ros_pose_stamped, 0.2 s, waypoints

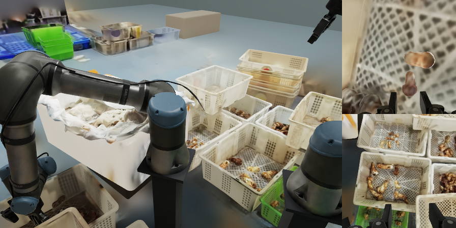R 499 -206 752, 13 33 -93, 93 -36 0, 50. L -207 690 59, -14 -38 -91, 16 90 -41, 33. Camera -580 16 979, 81 28 -52, 33 -94 0
right_pose: {position: {x: 0.4987, y: -0.2062, z: 0.7523}, orientation: {x: -0.810, y: -0.558, z: -0.149, w: 0.103}}
right_gripper: {position: 0.0499}
left_pose: {position: {x: -0.2073, y: 0.6898, z: 0.0589}, orientation: {x: -0.095, y: -0.973, z: 0.203, w: 0.053}}
left_gripper: {position: 0.0329}

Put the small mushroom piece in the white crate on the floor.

right_pose: {position: {x: 0.4991, y: -0.2066, z: 0.7513}, orientation: {x: -0.809, y: -0.559, z: -0.148, w: 0.102}}
right_gripper: {position: 0.0494}
left_pose: {position: {x: -0.1966, y: 0.7094, z: 0.1193}, orientation: {x: -0.095, y: -0.973, z: 0.202, w: 0.053}}
left_gripper: {position: 0.0332}
